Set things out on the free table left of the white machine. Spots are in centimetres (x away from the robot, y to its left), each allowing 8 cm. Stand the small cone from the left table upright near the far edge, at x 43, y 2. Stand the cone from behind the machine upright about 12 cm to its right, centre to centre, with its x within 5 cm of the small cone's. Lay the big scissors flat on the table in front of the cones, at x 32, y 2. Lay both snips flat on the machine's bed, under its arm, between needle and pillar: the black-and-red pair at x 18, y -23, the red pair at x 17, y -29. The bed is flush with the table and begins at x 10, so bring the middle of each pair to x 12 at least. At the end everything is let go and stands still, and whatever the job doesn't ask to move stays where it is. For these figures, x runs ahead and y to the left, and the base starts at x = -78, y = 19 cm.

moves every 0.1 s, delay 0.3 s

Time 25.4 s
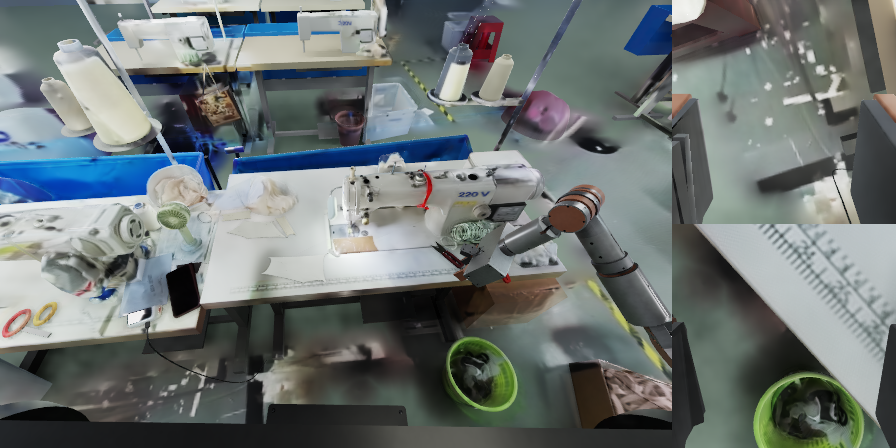C551 R585664341476595518561501579044e652630280 L297662284483599503519500598033e312568207 E500550

B519493493
B519493493
B519492492
B518492492
B514494495
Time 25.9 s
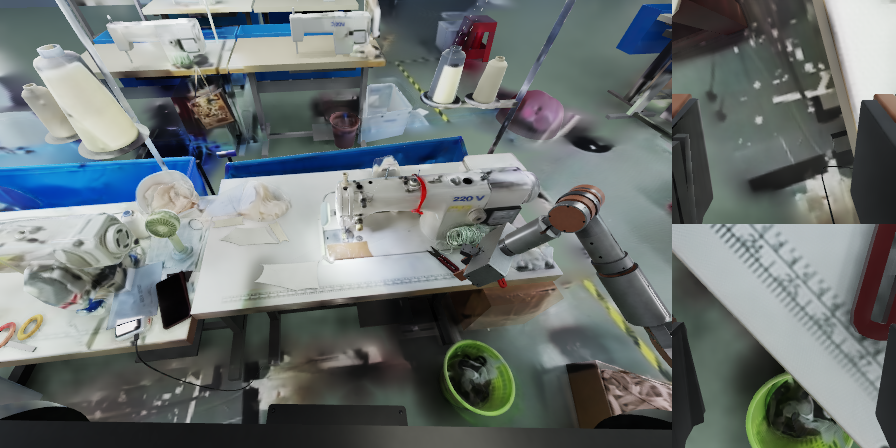C550 R589657341476595518561501579044e656623281 L300656283483599503519500598033e316562206 E500550

B509496496
hold
hold
hold
hold
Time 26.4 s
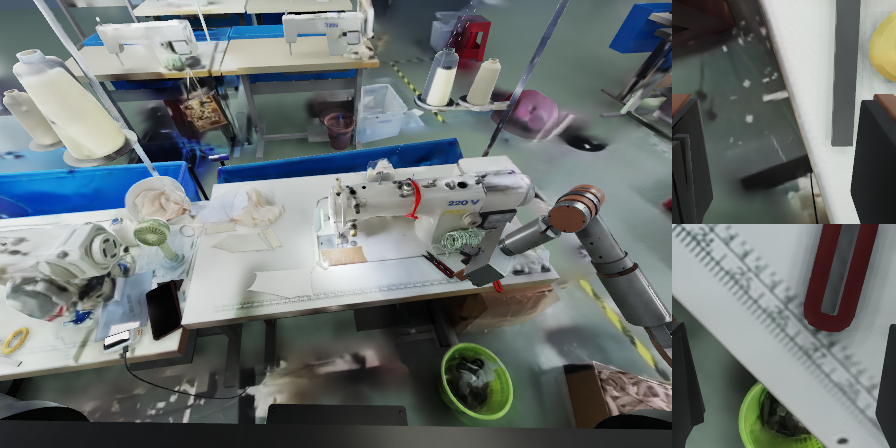C550 R586659342475595517560501580044e653625282 L297657283483599503518500598033e314564206 E500550

hold
R499499503501502501500 L502504503500500502500
R498500505501503501500 L502507506500500504500
R499501504501502501500 L502506505
R498501505502503502500 L502505505501500502500
R497502507503505503500 L502505506501499503500
R497502507502505503500 L502506505500500503500
